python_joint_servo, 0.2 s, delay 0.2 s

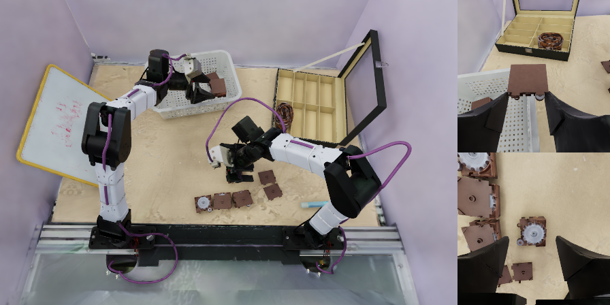R joints 43 91 56 -33 -24 -56, 217 -48 73, -3 53 -85, 97 21 9, 76. L joints -14 118 87 8 64 29, 474 38 185, 16 -97 -18, -98 -14 -12, 57. Camera -186 12 975, 46 -4 -89, 0 -100 4
right.servo_j([0.750, 1.587, 0.984, -0.574, -0.416, -0.981])
right.gripper.move(0.076)
left.servo_j([-0.244, 2.068, 1.512, 0.148, 1.117, 0.501])
left.gripper.move(0.057)

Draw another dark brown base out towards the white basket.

right.servo_j([0.747, 1.597, 0.988, -0.563, -0.404, -0.975])
left.servo_j([-0.200, 2.583, 2.192, -0.243, 1.184, 0.642])
left.gripper.move(0.016)
